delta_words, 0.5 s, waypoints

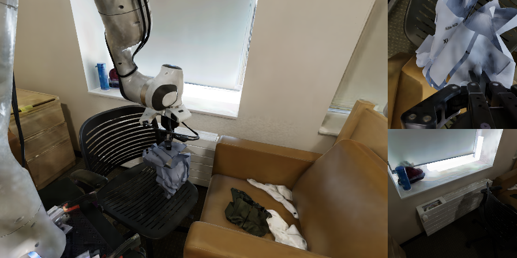R -76 469 687, -4 100 7, 2 -7 100, 9. Camera 526, 3 48 88, 100 -7 0

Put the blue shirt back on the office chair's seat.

R left 55 down 172 away 54 tipaway 1 cw 3 close 9
